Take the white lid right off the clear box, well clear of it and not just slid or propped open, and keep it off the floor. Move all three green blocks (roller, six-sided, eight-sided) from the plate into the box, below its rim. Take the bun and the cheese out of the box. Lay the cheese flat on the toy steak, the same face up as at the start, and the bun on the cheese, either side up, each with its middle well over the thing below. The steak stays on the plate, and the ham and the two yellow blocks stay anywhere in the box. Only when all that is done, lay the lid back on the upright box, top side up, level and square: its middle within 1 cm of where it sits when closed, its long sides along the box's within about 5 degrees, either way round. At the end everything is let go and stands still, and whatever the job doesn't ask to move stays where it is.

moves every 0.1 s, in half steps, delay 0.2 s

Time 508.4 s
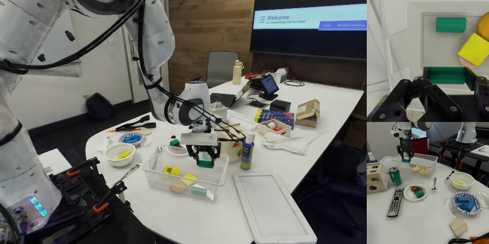C526 R523638417512599495406513530060e454485380

R521558518
R521550518
R519546518
R517542517
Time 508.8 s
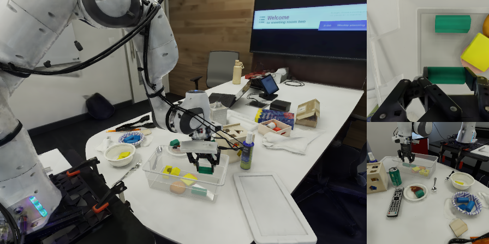C526 R524645417512599495406513531060e457491383

R517542517
R517540517
R517540517
R515538517
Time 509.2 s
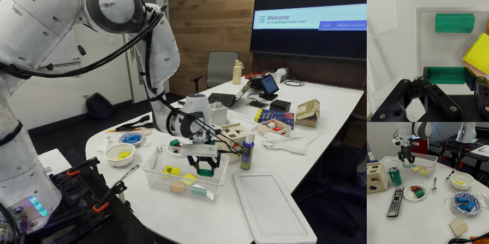C526 R524649417512599495406513531060e458494384

R515532517
R515528515
R515522515
R515520515
